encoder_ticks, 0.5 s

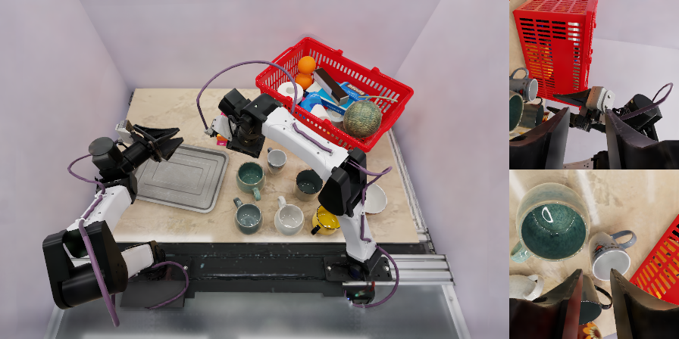R joints 47 124 126 -73 5 -29, 333 11 174, 26 15 -95, 94 -28 22, 30. L joints 17 69 30 35 53 -92, 334 237 254, 79 -61 -7, 13 5 99, 36. Camera -108 11 855, 48 0 -88, 0 -100 0
2588,3461,3477,1217,2110,1723,30,2236,2839,2385,2442,2652,999,36

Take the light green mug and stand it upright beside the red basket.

2588,3467,3478,1213,2110,1723,30,2236,2839,2385,2442,2652,999,36
